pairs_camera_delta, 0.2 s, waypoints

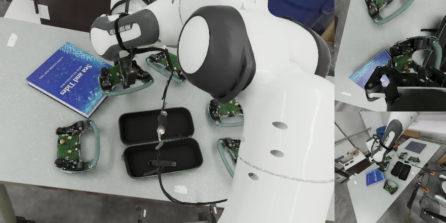R -145 -108 1015, -17 57 80, 44 77 -46, 68. Camera 888, 18 -54 -82

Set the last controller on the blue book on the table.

position x=+28 y=-3 z=+12 rotation rx=+1.8 ry=-5.0 rz=-7.7 grip=-40
